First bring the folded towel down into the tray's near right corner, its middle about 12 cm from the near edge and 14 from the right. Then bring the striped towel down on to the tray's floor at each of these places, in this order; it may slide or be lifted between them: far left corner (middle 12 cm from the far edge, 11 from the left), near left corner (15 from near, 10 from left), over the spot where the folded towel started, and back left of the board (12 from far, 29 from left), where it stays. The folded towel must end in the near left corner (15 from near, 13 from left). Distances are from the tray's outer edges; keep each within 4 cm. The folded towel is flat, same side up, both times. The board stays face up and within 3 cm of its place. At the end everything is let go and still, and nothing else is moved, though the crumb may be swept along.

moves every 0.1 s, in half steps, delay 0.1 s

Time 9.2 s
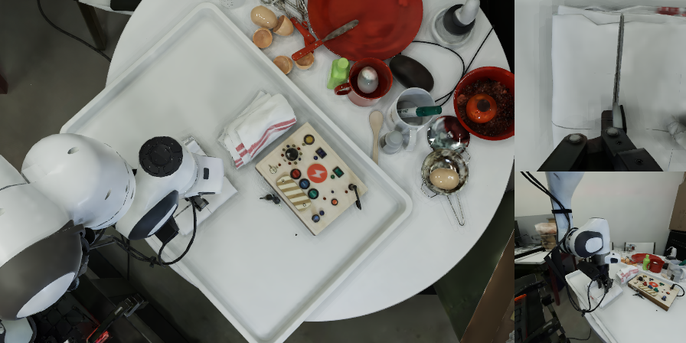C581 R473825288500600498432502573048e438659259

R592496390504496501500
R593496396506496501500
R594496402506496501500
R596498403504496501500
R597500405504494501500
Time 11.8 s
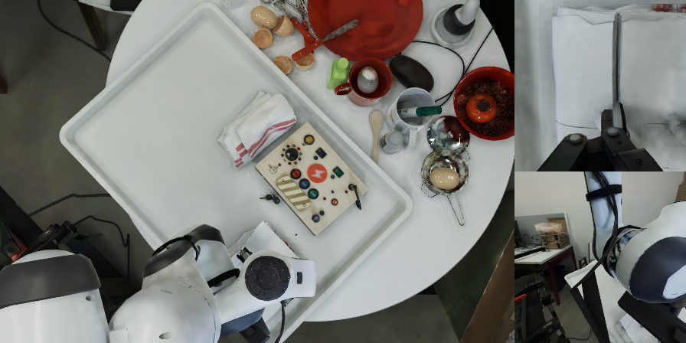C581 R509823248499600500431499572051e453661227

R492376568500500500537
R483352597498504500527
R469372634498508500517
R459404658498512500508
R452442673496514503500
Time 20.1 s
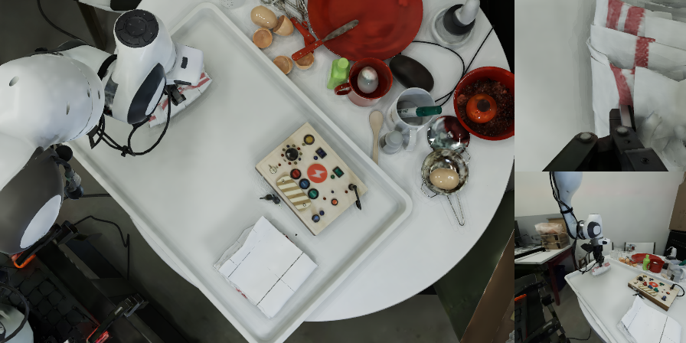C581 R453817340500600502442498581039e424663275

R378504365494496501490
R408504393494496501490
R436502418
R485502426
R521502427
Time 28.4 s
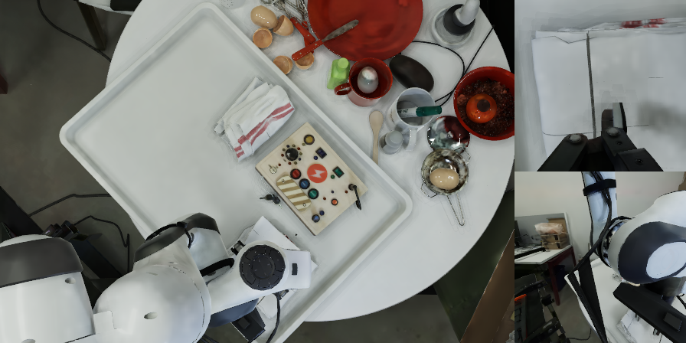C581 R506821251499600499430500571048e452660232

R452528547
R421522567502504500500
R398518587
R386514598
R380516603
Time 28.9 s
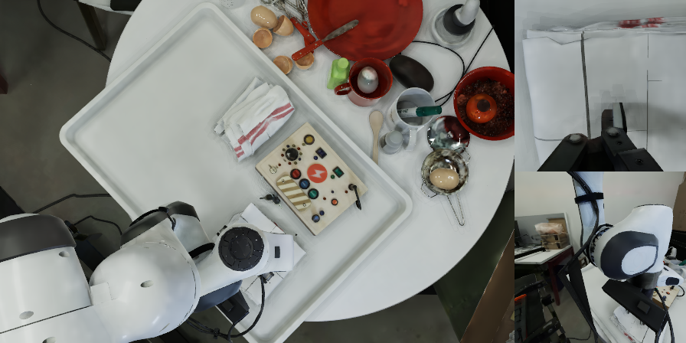C581 R496823262500600500429500571048e449660239

R382514601
R387514596
R391512593
R395512592
R395510592
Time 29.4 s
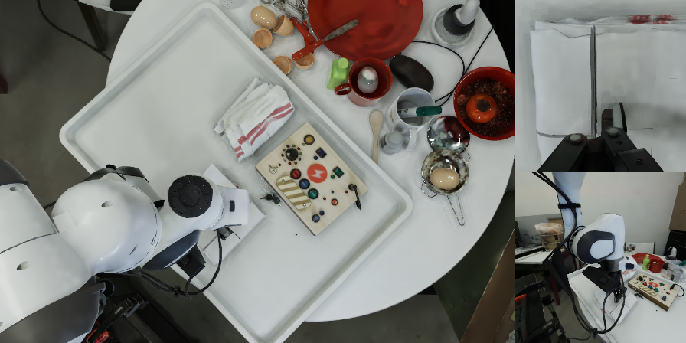C581 R474823284499600500429500571048e440658255

R399510595
R404508599
R411508603
R418508606
R426510611
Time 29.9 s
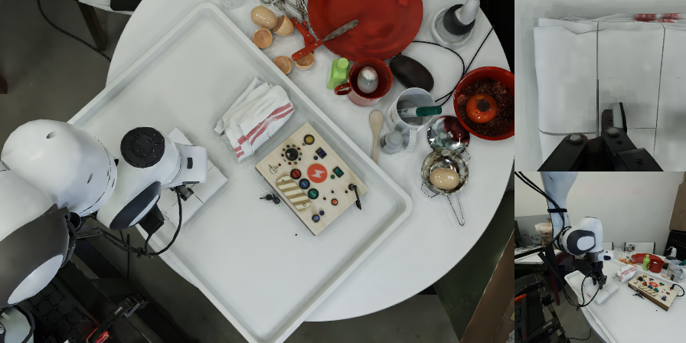C581 R456823304499600500429499570048e428658267

R433510616
R444514608498506500500
R451516600496506501500
R472518568496506501500
R489516541496504501500
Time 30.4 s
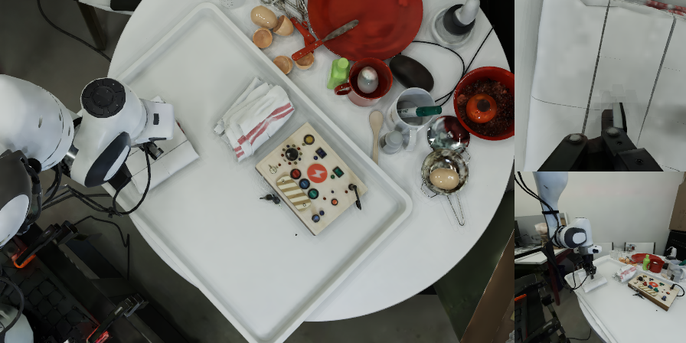C581 R444822322500600501429500571048e419658274

R503516518
R509516506496504503500
R509518504496506503500
R505518505498504502500
R503518506
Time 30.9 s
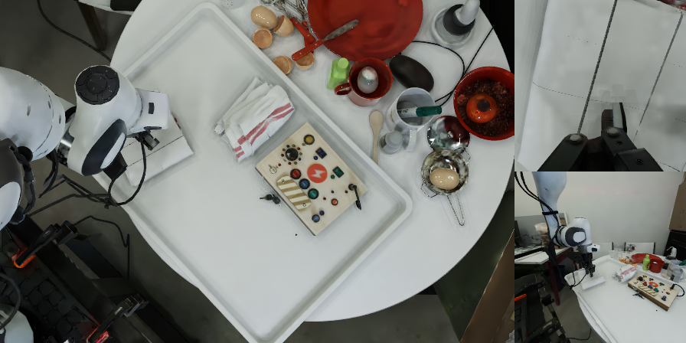C581 R444821322501600500429500571048e417659276

R503518506
R503516506
R503512504
R501508504
R498508500
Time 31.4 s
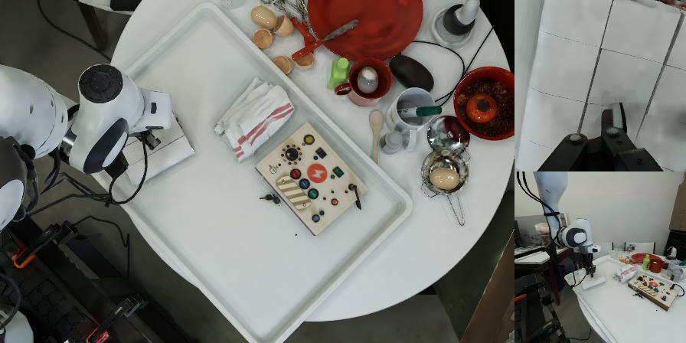C581 R445823323500600500431500572048e417660277

R498508500
R498508500
R498508500
R498508498
R498508498
R498466498500500502540
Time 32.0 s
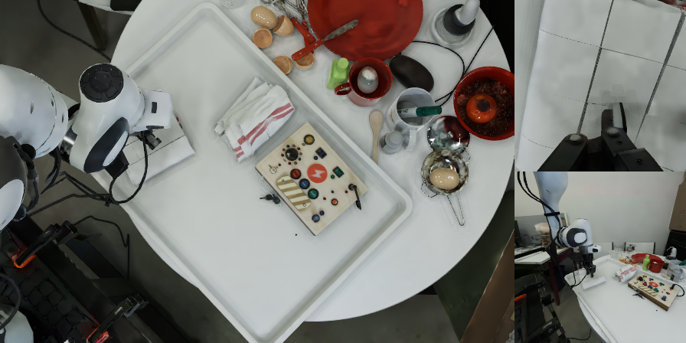C581 R445823323500600500431500572049e417658276

R498422498500500502540
R493374493500498502537
R487330486500498502527
R476304470500498500518
R468294455500498500508
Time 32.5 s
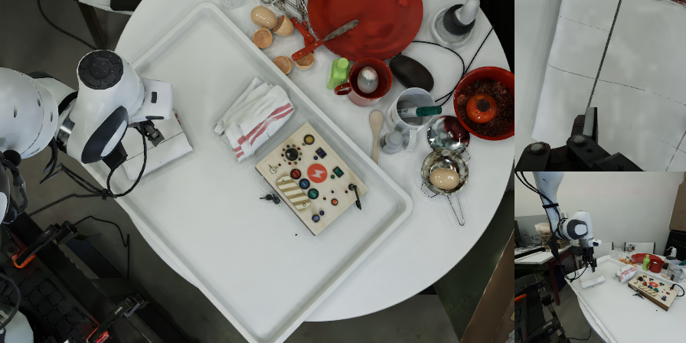C581 R446808326499600499431500573088e414651269

R464320448
R464350446
R471402452
R478444459
R484474466
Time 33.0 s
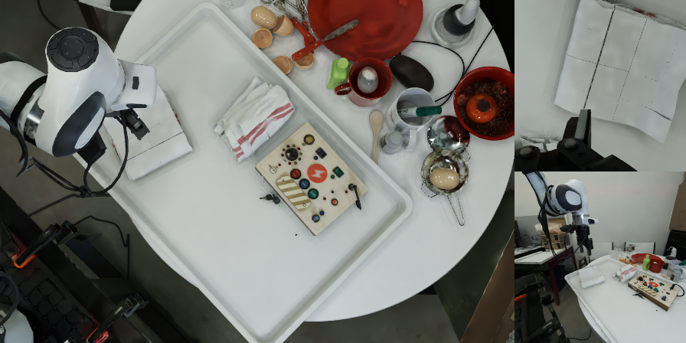C581 R442784322498600500431499572088e405636252

R489488474
R492492477
R495488483
R496488487
R496486491
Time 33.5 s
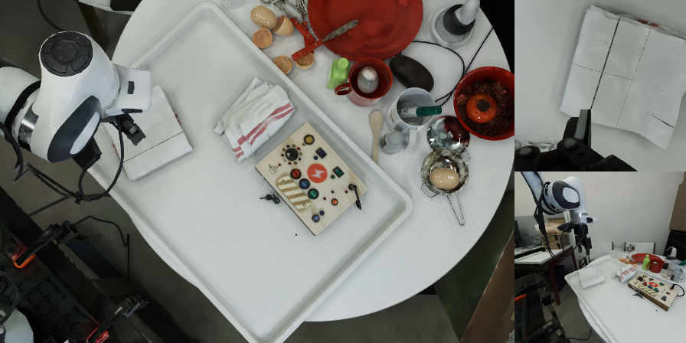C581 R441784319498600498431500572088e404634250

R497490494
R500494498
hold
R503502504
R503504504
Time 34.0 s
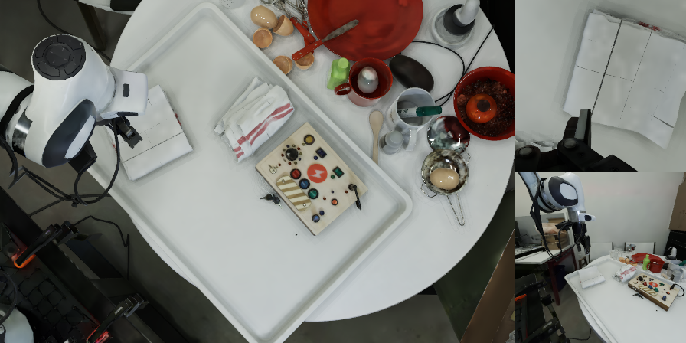C581 R440782318499600499431500572088e403633248

R503504504
R503504504
R503506504
R501506504
R500506502
R500506502
R500506502
R500504502
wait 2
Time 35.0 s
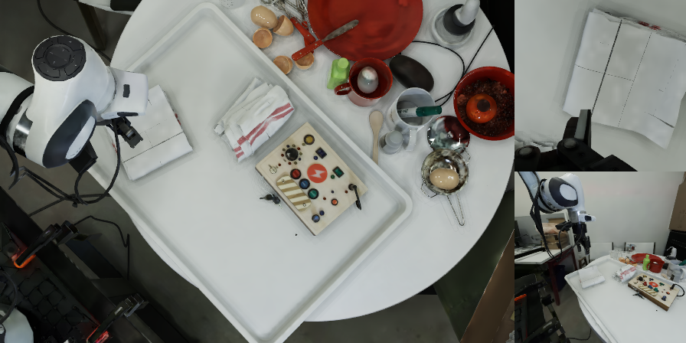C581 R441782318499600499431500572088e403633248

R501498504
R501498504
R501498504
hold
hold
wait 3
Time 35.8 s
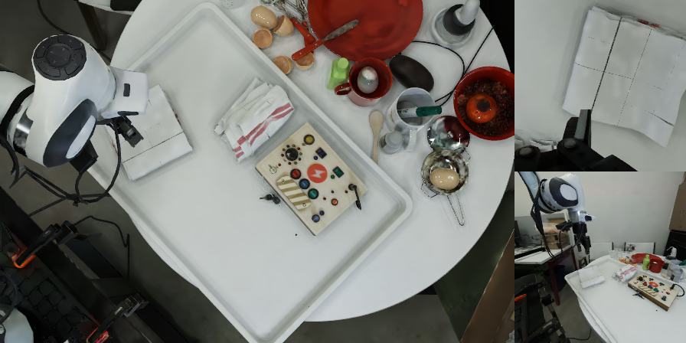C581 R441782319499600500431500572088e403633248

hold
hold
hold
hold
hold
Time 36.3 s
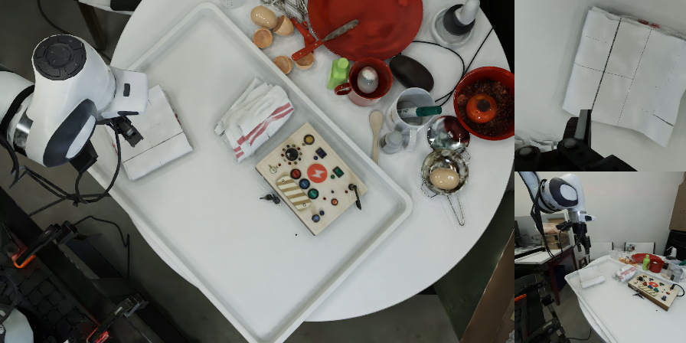C581 R441782319499600500431500572088e403633248

done
